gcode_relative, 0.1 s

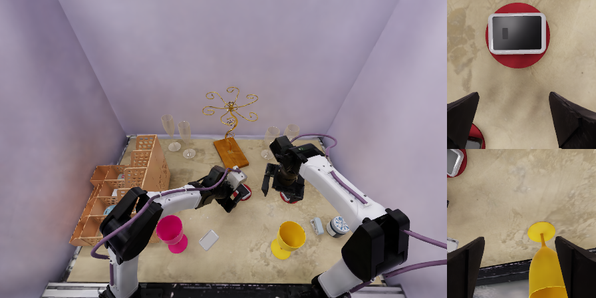R 298 -203 162, 21 -6 -98, -30 -95 -1, 86. L 360 -22 39, 42 -55 -72, -81 -59 -2, 87. Camera -54 9 814, 67 -1 -74, -1 -100 0

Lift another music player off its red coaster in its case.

T1 G91 G1 X-0.3 Y0.0 Z-0.2 A0.0 B0.2 C-0.1 S87.0
T2 G91 G1 X1.8 Y-1.8 Z-0.6 A-0.5 B-0.5 C0.0 S86.9
